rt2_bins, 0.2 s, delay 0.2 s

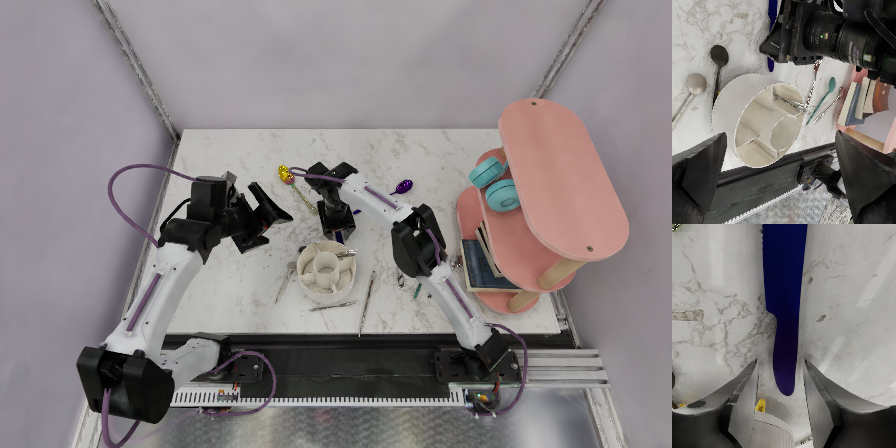R 356 25 14, 8 3 -100, 23 -97 -1, 37. L 273 171 213, 56 -48 -68, 26 -68 69, 86. Camera -144 24 956, 50 1 -87, 0 -100 -1

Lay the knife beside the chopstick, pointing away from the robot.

0 128 127 128 127 127 129 255 128 128 128 128 128 128 1
